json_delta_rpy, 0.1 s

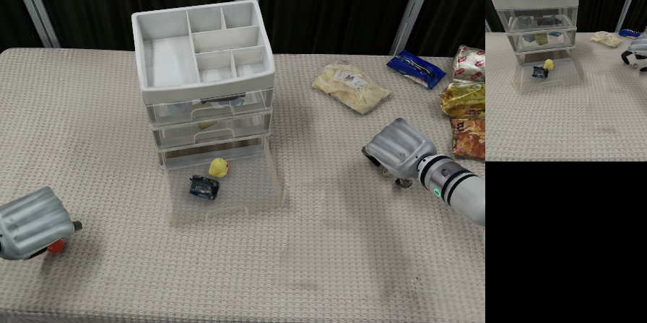R 485 -260 9, 0 1 -100, 75 66 1, 42, tips -24 98 117, -41 133 139, -36 84 80, -50 86 65, -64 81 48. L 304 325 23, 10 10 -99, 67 -74 0, 21, tips -4 97 115, 16 118 144, 18 85 84, 34 85 74, 52 85 66. Camera 2 -1 712, 57 2 -82, 5 -100 1

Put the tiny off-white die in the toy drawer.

{"right": {"grip": 0.37}, "left": {"position": {"x": -0.4, "y": 0.2, "z": 12.3}, "grip": 0.14}}
